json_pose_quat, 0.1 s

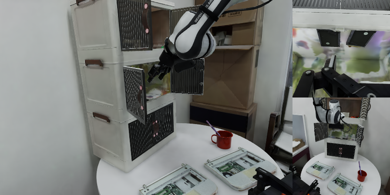R 720 21 432, 61 17 -78, -30 95 -2, 87. Camera 18 501 580, 82 -50 -26, -53 -84 -6
{"arm": {"position": [0.720, 0.021, 0.432], "rotation": [0.333, -0.147, 0.931, 0.040], "gripper": 0.087}}

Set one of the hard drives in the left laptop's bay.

{"arm": {"position": [0.731, 0.021, 0.412], "rotation": [0.338, -0.144, 0.929, 0.050]}}
